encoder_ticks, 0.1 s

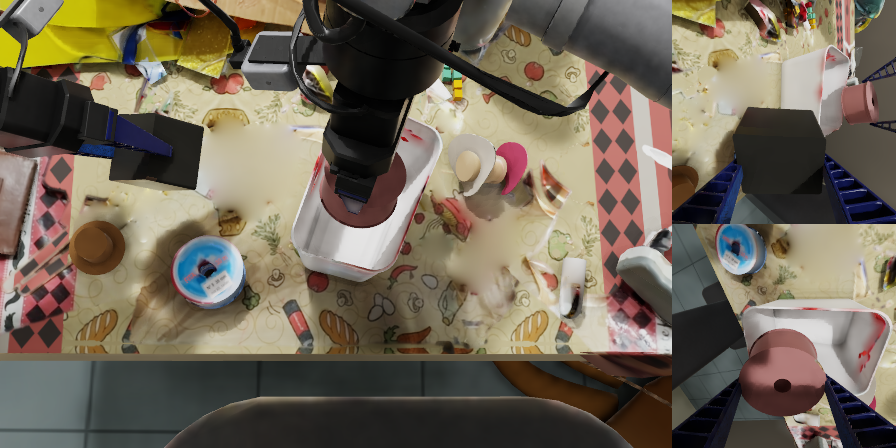R joints -95 -38 73 -76 -106 93 -100, 353 -53 180, -26 10 -96, 90 -33 -27, 73. L joints -42 64 -31 -87 115 73 84, 380 149 159, 0 -74 -67, -17 -66 73, 69. Camera 148 1 858, 23 -4 -97, -1 -100 4
966,1618,2874,1182,843,3105,907,73,1573,2771,1690,1062,3352,2880,3002,69

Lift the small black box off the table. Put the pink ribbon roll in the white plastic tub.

977,1624,2882,1183,855,3092,906,33,1573,2771,1690,1062,3352,2880,3002,27
